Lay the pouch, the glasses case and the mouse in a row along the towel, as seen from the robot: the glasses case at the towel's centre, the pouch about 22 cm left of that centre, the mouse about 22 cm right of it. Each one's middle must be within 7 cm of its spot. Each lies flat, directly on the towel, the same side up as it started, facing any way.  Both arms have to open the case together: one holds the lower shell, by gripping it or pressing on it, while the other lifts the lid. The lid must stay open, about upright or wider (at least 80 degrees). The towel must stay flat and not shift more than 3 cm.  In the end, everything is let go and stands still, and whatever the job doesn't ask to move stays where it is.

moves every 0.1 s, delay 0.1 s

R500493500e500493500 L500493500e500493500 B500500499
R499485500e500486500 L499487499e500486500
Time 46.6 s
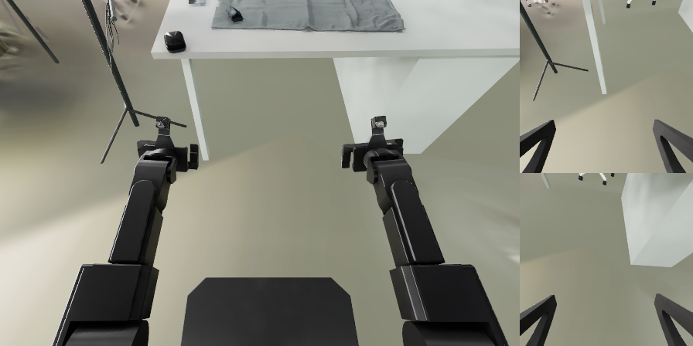C561 R572634347509555583599485500099e578607229 L439634348493556583599514499099e431607231

R499478500e499479500 L499480499e500479500
R499473500e499474500 L499475499e500474500
R499469500e500470500 L499471499e500470500
R500465500e500466500 L499467499e500466500
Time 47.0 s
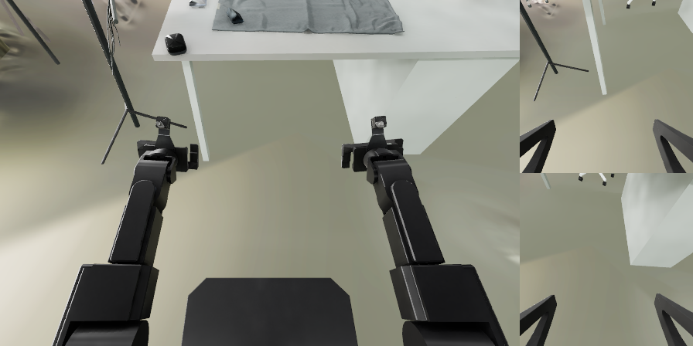C561 R572634347509555583599485500099e578607229 L439634348493556583599514499099e431606231

R499462501e499462500 L499462500e500462500
R499457502e499458500 L498459501e500458500
R499457501e499454500 L498459501e500454500
R500456501e499450500 L498459501e501450500
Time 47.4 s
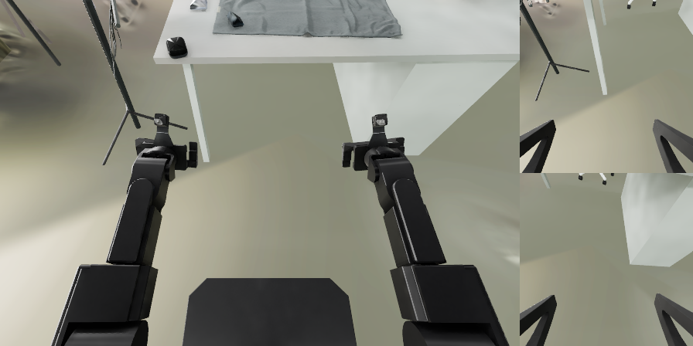C560 R575629351508556583599485501099e583605234 L441629350491556582599514501099e435604233

R499459501e498449500 L499461501e503449499
R497466502e496452500 L500468501e504452499
R496473502e495455500 L500474501e504455499
R496477501e495458500 L499479500e504458499
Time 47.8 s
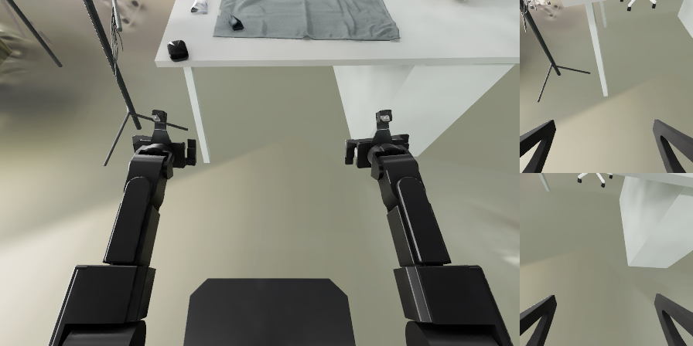C560 R574626348509555583599484499099e581604231 L440626349492555583599514500099e432603233

R497480500e495461500 L499481500e504461499
R497484500e495464500 L498486499e504464499
R498485499e496467500 L499487499e504467499
R498484499e496470500 L500486499e504470499
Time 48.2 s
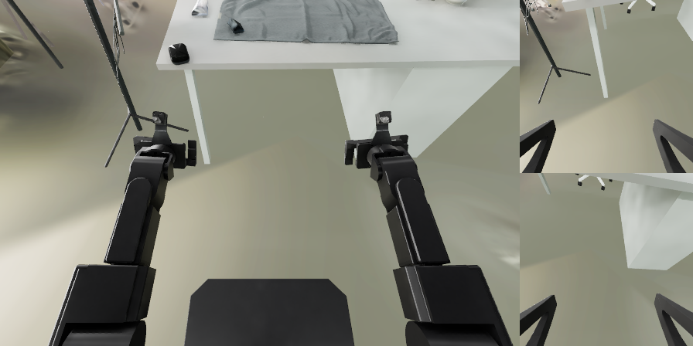C559 R571628355507554584599484502099e580604238 L436629353490556583599514502099e431604236

R497483500e496473500 L501484499e504473499
R497484500e496476500 L501484500e504476500
R499484500e497479500 L502484500e503479500
R500484500e499481500 L502485500e503482500
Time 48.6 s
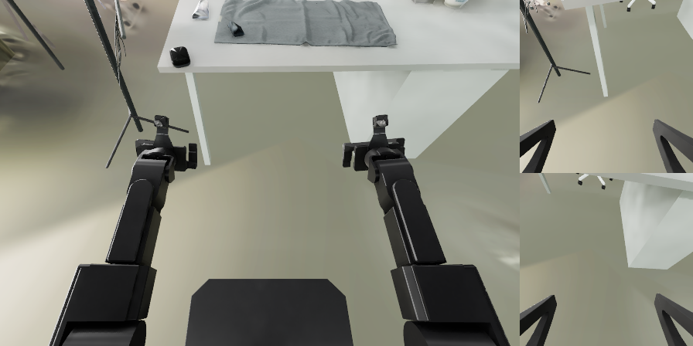C560 R575631349509555583599485500099e581604232 L441631350493556582599514499099e433604234

R501486500e499484500 L502486500e503485499
R501489500e499487500 L502489500e503488500
R501492500e499490499 L502492500e503491500
R501495500 L502495500
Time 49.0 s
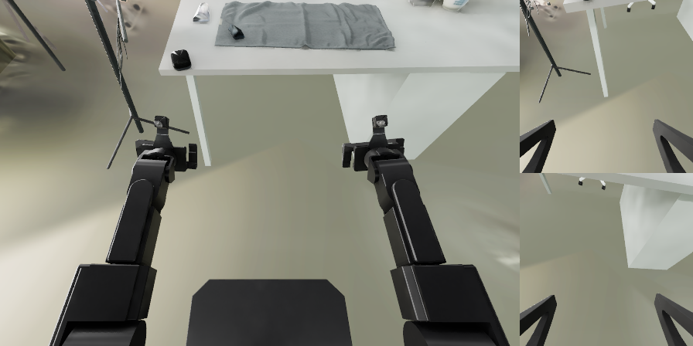C561 R574632349508555583599485500099e581606232 L440632349492556582599514500099e433605232

R501497501 L502497501
R501498501 L502499501
R501498501 L502499501
R501498501 L502498501
R501498501 L502498501
R501498500 L502498501
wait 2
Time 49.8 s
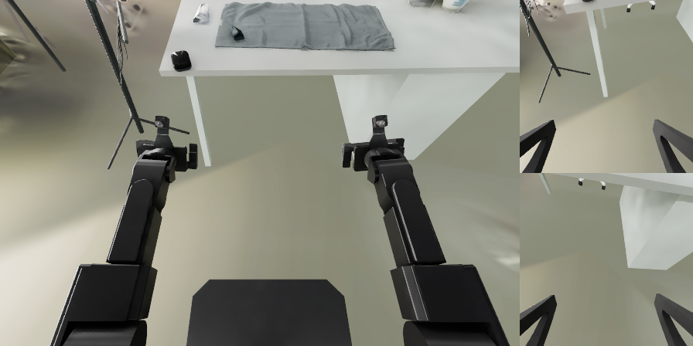C560 R573632348508555583599485501099e580605231 L440632348492556582599513500099e433605231

hold
hold
R505493490498498500500 L499494487498497499500
R512487481496496501500 L498489474496493497500
R523477469495494501500 L499480460496490495500
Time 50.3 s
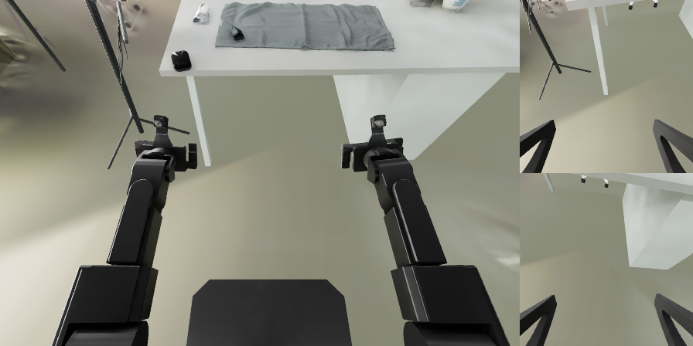C560 R571630345503558582599487506099e584604228 L439630344489559580599511505099e435605227

R534473462493494499500 L499477451495489495500
R535468460494493500500 L499471449495488495500
R531465460495492501500 L498468448495488494500
R533466459494492499500 L498468450496488494500
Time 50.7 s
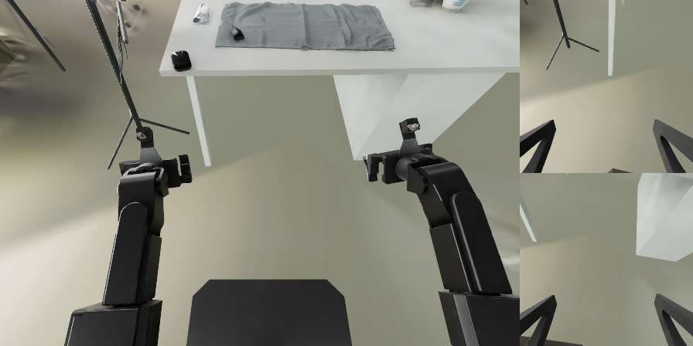C560 R582621329492568573598491519099e597599218 L438624323481570569597504522099e441607214

R532467458493492499500 L496469451496488496500
R530467459493492499500 L498474459497490496500
R530468459493492499500 L499478466498492496500
R529469460493492499500 L499486481499496499500e498496488
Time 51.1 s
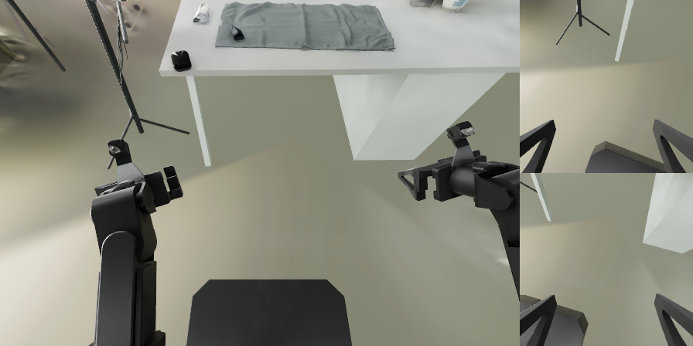C560 R593611313482576562595497532099e613587206 L437616306476576560593500537099e447606205

R529471461493492499500 L499492493e491497495
R524475467495493499500 L500497499
R521480473495495498500 L498498498
R510488485497497499500 L498498498
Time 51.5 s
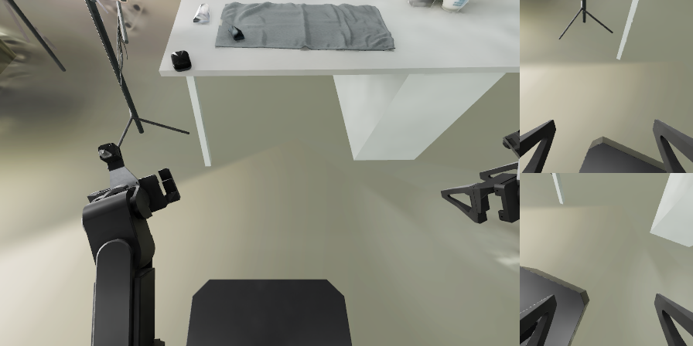C560 R602602299476581553591501541099e623575198 L437614305476576560592499539099e447606203

R504493496 L498498498
R499496499 L498498499
R499496499 L499499499
R499496499
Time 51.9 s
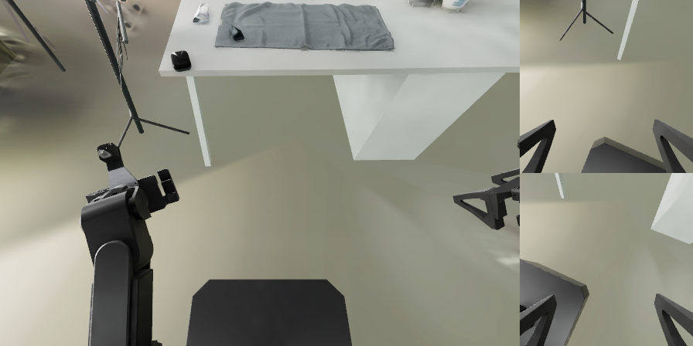C560 R604601298476582552591500541099e625572196 L436614304475576560593500538099e446606202

R499496499
R499497499
R500498499
hold
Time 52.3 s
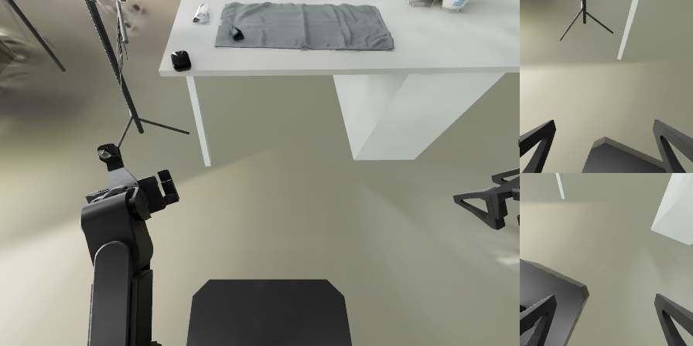C560 R603600298476582553591500542099e625572196 L436614304475576560593500538099e446605202

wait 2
B505499500
B510497499
B515496500
B518495500
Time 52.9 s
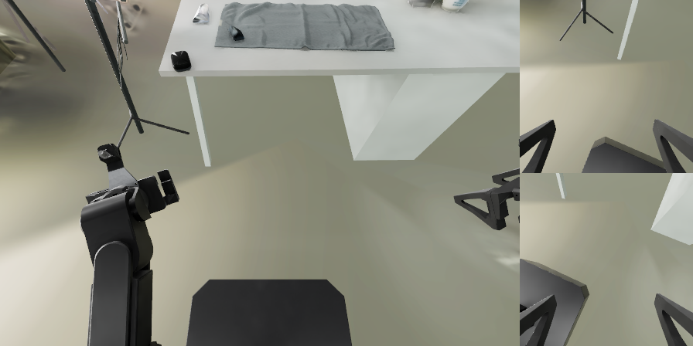C560 R603600299476582552591500542099e626572197 L436614305475576560593501538099e446605203

B519494500
B520494500
B520494500
B520494500
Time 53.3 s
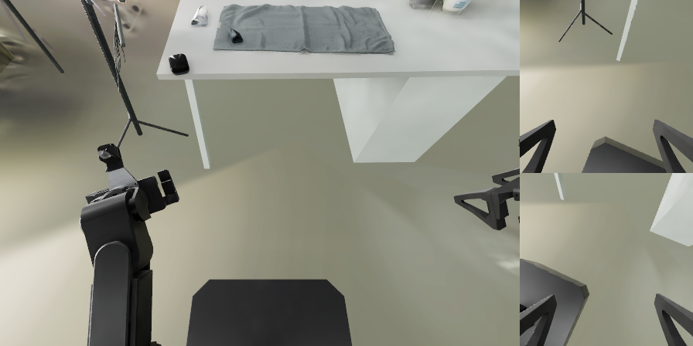C560 R603602300476582553591500541099e624573198 L436615308476576560593501537099e444607206

B520494500
B519494500
B519494500
B519494500
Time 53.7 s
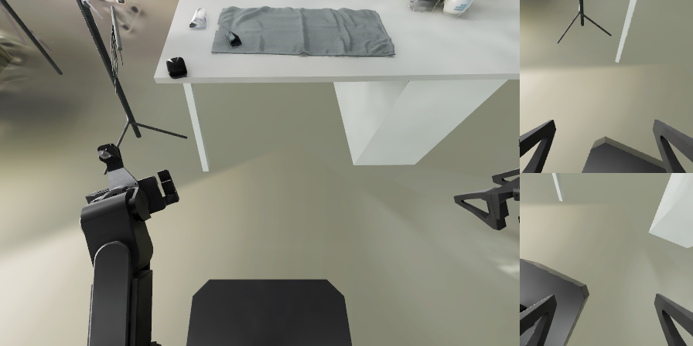C561 R600601301476582552591500542099e622572199 L433615307475576560592501538099e443606205

B519494500
B520494500
B520494500
B520494500
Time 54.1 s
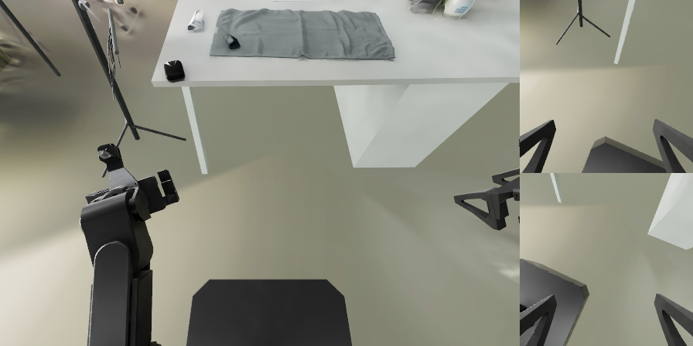C561 R606601299476582552591500542099e628572197 L439615306475576560593501537099e448606204

B520494500
B520494500
B519494500
B519494500
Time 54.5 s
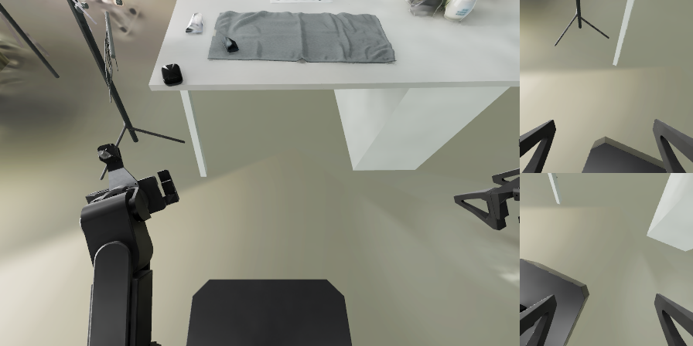C560 R600598299476582552591500542099e622569197 L433612306475576560593501538099e443603204

B519494500
B520494500
B520494500
B520494500
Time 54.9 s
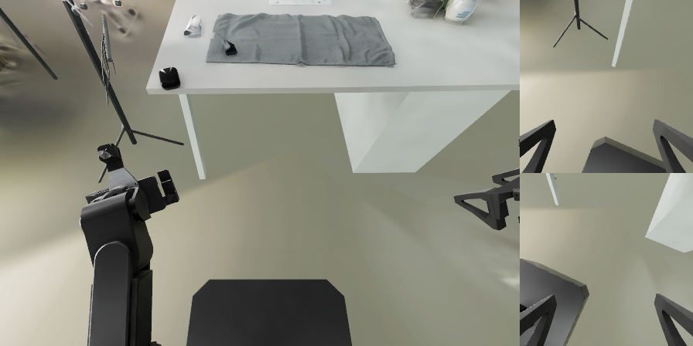C560 R602601300476582553591500541099e623572198 L435615307476576560593501537099e444606205

B520494500
B520494500
B520494500
B519494500
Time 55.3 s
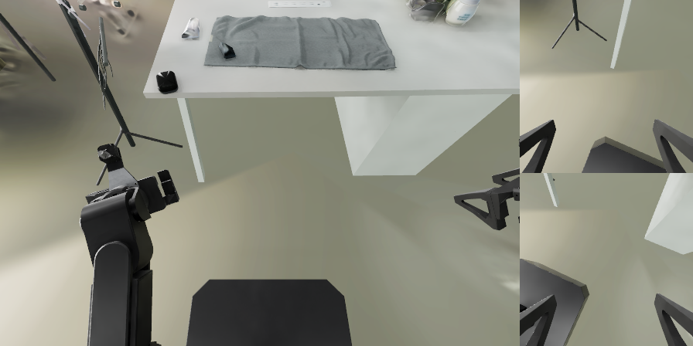C561 R601602296477582553592500540099e621574194 L434616306476576560593501536099e442608204

B519494500
B519494500
B519494500
B520494500
